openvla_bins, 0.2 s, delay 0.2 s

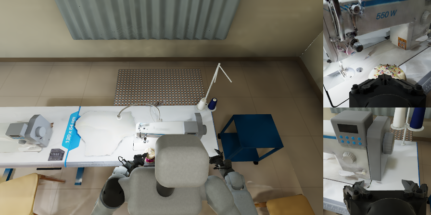R 334 307 1273, -24 -31 92, 96 -23 17, 89. L -106 345 1365, 53 -30 79, 78 54 -32, 2. Camera 1414, 2 -53 -85

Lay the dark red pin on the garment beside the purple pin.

128 128 128 128 128 128 255 128 122 118 128 128 128 0
